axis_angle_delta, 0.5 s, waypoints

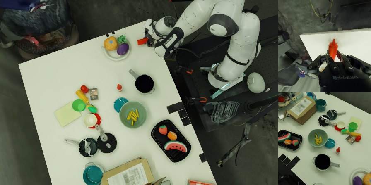R 362 -386 27, 28 -23 -93, 10 97 -21, 35. Camera 621 225 1452, -7 -20 -98, -95 33 0

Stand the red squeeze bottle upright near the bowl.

position: -0.1 0.1 0.1; rotation: 0.95 -0.30 0.00 0.4; gripper: 0.0
